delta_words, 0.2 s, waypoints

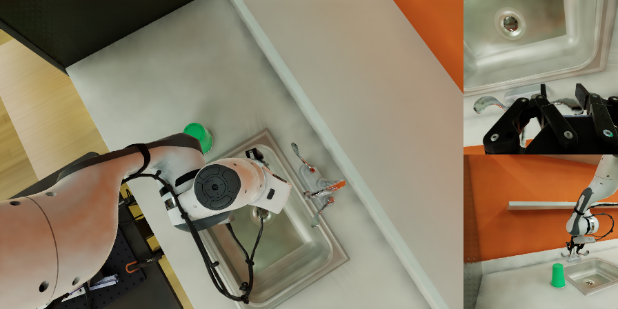R 95 720 49, 35 93 11, -30 0 95, 49. Camera 965, 0 99 14, 100 0 0

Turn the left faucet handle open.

R right 43 up 4 away 35 tipaway 1 cw 6 tipright 3 open 1
